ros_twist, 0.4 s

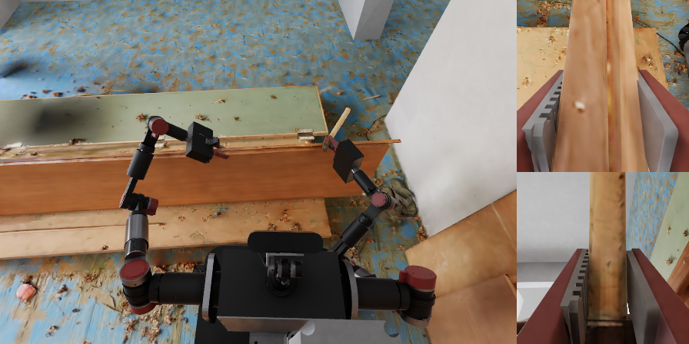R 557 -205 476, 89 44 -7, -5 -5 -100, 16. L 539 201 407, 7 -76 -64, -100 -9 1, 27. Camera -170 48 1347, 55 1 -83, 3 -100 0

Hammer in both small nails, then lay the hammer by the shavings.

right_twist: {linear: {x: -0.260, y: -0.026, z: -0.073}, angular: {x: -0.94, y: -0.21, z: 0.18}}
right_gripper: {position: 0.000}
left_twist: {linear: {x: 0.000, y: 0.000, z: 0.000}, angular: {x: 0.00, y: 0.00, z: 0.00}}
left_gripper: {position: 0.000}
